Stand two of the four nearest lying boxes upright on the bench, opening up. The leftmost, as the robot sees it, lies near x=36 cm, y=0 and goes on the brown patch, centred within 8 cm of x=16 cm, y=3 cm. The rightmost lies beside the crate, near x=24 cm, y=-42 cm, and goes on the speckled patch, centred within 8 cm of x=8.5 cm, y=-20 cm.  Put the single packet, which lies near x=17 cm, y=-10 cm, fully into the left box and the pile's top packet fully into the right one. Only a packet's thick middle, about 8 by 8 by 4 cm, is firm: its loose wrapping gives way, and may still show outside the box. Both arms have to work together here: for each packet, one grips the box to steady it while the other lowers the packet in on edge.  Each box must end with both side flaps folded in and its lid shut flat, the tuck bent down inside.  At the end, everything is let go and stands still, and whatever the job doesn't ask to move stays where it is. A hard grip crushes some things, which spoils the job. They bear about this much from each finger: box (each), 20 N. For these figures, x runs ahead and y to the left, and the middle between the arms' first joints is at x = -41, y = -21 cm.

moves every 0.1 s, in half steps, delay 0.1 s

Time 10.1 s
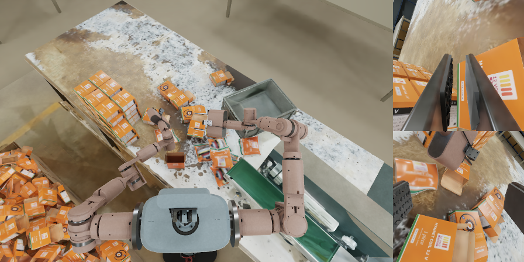C561 R500782427418545536506444583082e600692362 L430815468462545581563576487011e413776350

L510508491479526508540
L511514485471536512518
L516516483466546514500
L516518483462546512500
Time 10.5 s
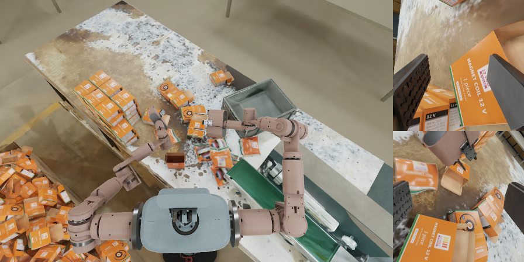C561 R500782427418545536506444583082e600692362 L434819465479559578546576455051e404776351

L513518484462544512500e466476518
L517508486464546513500e477464523
L518510484462546512500
L517510486462544512500
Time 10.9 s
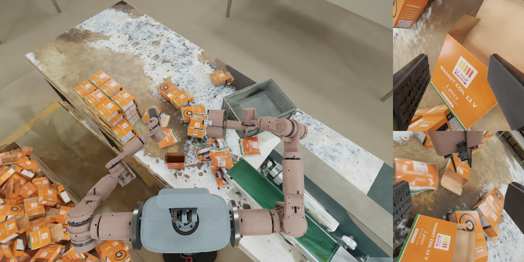C561 R500782427418545536506444583082e600692362 L438822462495576565519565426051e398771354

L517508486464544513500
L513516499477528508500
L509526515491510501500
L504526515
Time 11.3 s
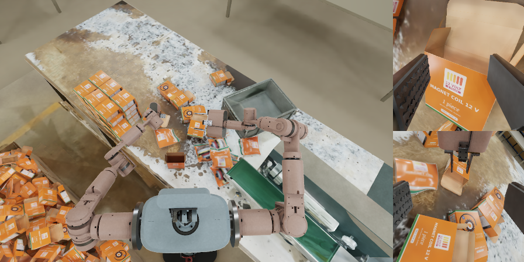C561 R500782427418545536506444583082e600692362 L439826461503588548493548413051e400758361

L504516511
L493508497
L484502487
L468502482
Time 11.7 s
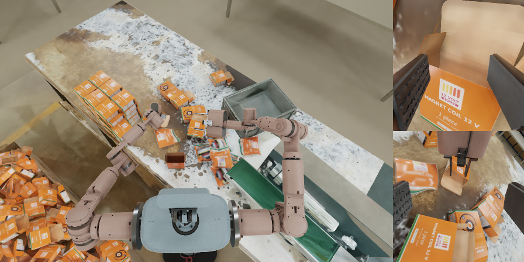C561 R500782427418545536506444583082e600692362 L439829461504588547493547412051e400758360

L456504481
L451504477
L453504473
L458504471
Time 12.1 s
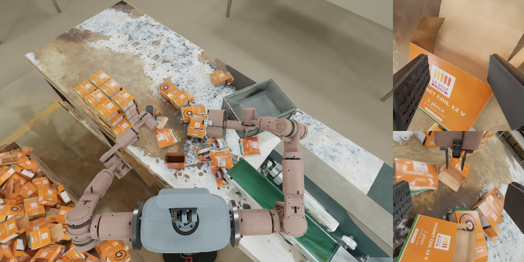C561 R500782427418545536506444583082e600692362 L431829456504588547493547412052e391764358

L464502472
L473504477
L481504483
L497486488
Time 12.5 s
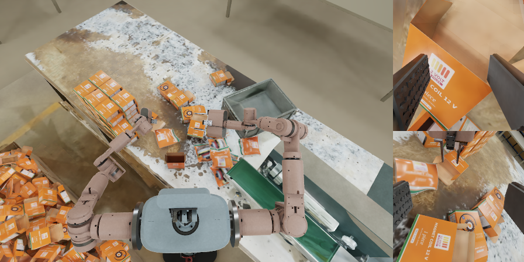C561 R500782427418545536506444583082e600692362 L426829452504588547493547412052e384768355

L507470490
L512464488513496501500
L516462483526490500500
L513480480538488503500
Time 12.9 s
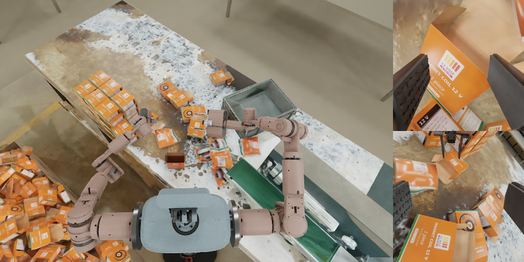C561 R500782427418545536506444583082e600692362 L428821449502583555497555417052e382773351

L507498479544484504500e505602428
L507508475542486503500e518608416
L505506478540486502500
L508508482528490501500
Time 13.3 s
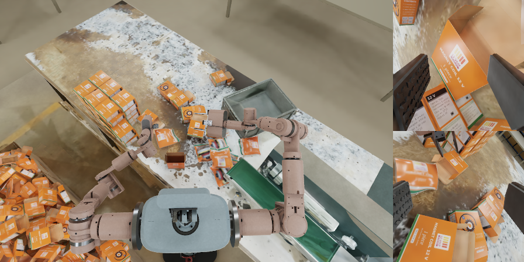C561 R500782427418545536506444583082e600692362 L428819446492561579505579439052e383789340

L506508485519494502500
L505502493509498499500e522530470
Le519518482
hold
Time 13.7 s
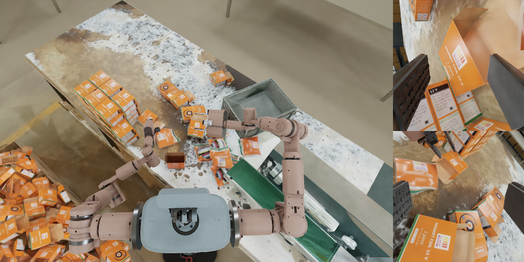C561 R500782427418545536506444583082e600692362 L429820444490555583506584446052e385796333

hold
hold
L499512523
L498524545500498500500
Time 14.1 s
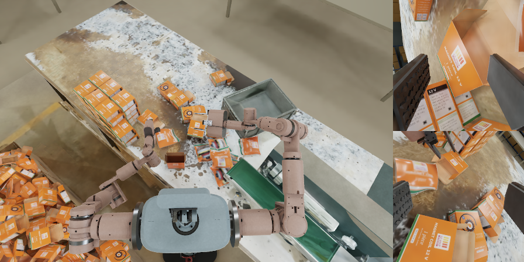C561 R500782427418545536506444583082e600692362 L429821446491554583506584446052e387796333

L495530552
L496530555e529492513
L494528550e528492512
L498524540
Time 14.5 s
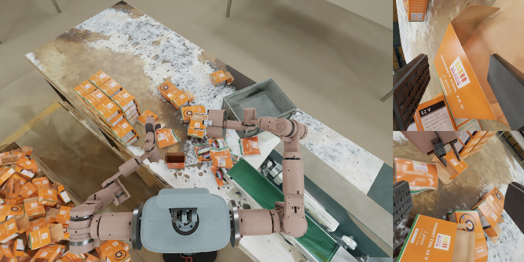C561 R500782427418545536506444583082e600692362 L428828456490555583506584446052e390794336

L498514530
L498508519
L497496512502498496495
L497484507503496493495
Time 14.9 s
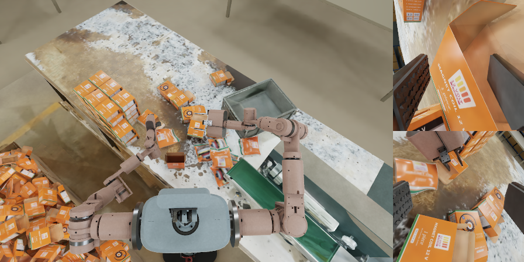C561 R500782427418545536506444583082e600692362 L427831461490555583508584446049e391793337

L497474503504494485487
L496470498506494476489
L493468497509492469483
L487468494510490467486
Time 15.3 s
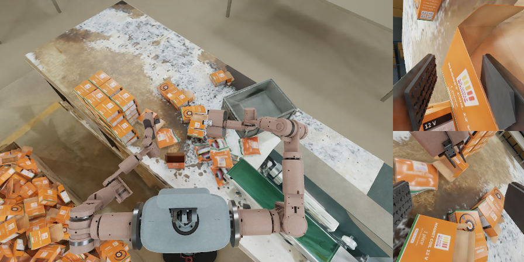C561 R500782427418545536506444583082e600692362 L427824462494552585521584450035e391793336

L483466499509490469494
L481466503508490471500
L486478503507492475483
L491492501507494479483
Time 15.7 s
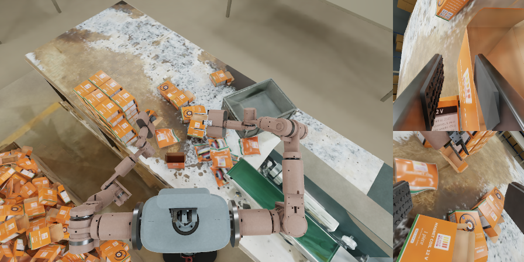C561 R500782427418545536506444583082e600692362 L424816462499547588545579459017e388797332

L494496499503496488493
L493496497
L497496497
hold
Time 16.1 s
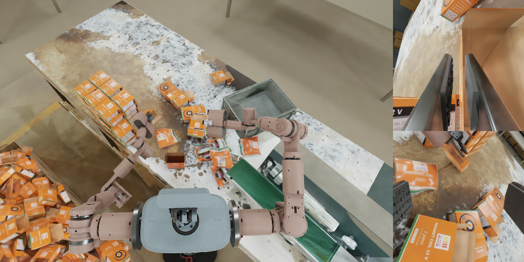C561 R500782427418545536506444583082e600692362 L423816461500546589550577460010e388798330

hold
hold
hold
L502498501500500500495
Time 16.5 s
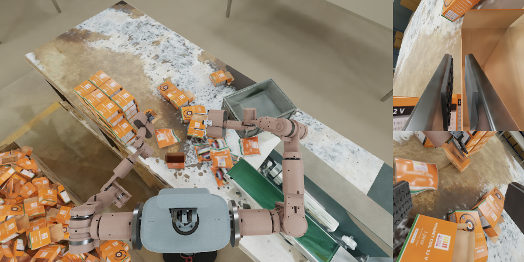C561 R500782427418545536506444583082e600692362 L423816461500546589550577461010e387798330

L502496501500500500495
L501496498
hold
hold
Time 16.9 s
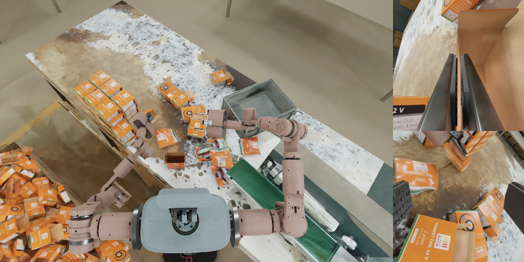C561 R500782427418545536506444583082e600692362 L423815461500546589551576460002e387798330

hold
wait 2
L519476497498510499500
L536452496494520498500
L552426496493528495500
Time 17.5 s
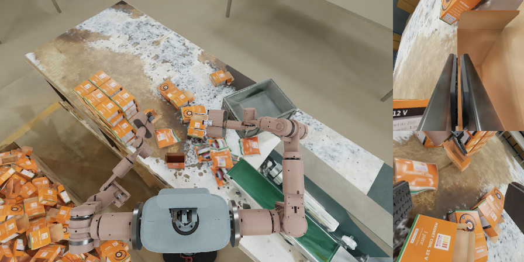C561 R500782427418545536506444583082e600692362 L427812460507548587548575455002e384795333

L561414494492534494500
L567410490492538494500
L570414484492538494500
L577428472490538493500
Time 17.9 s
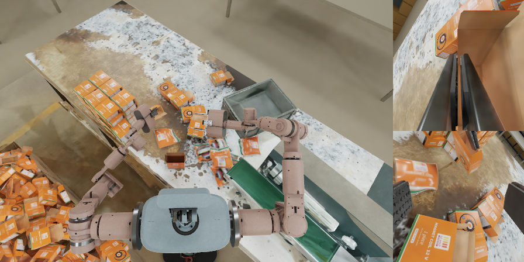C561 R500782427418545536506444583082e600692362 L441795458531553579536570439002e377784343

L582438461490538493500
L584452451490538493500
L586460446489538495500
L588466442489538495500
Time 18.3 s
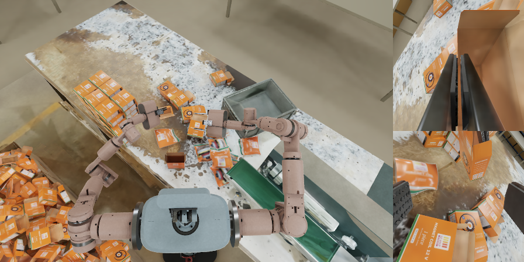C561 R500782427418545536506444583082e600692362 L459784448554557562518564426002e374772350

L586468441490538493500e520466524
L581472443490536493500e527472523
L579472447490534493500
L558478462491524496500
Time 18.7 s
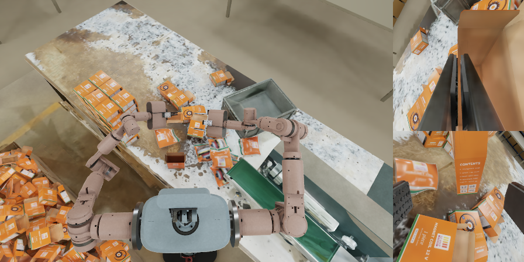C561 R500782427418545536506444583082e600692362 L476780436570559541498559419002e376765355

L540482473493514497500
L521490487498508499500
L508496497
hold
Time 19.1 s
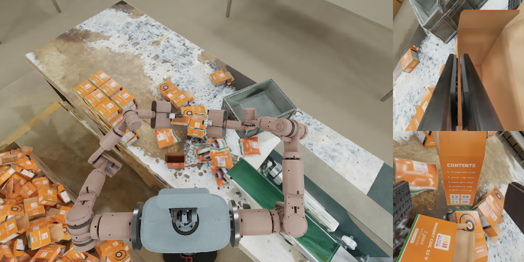C561 R500782427418545536506444583082e600692362 L481777432573559534493556418002e379762357

hold
hold
R474514515499502497482
R446530529499502497482
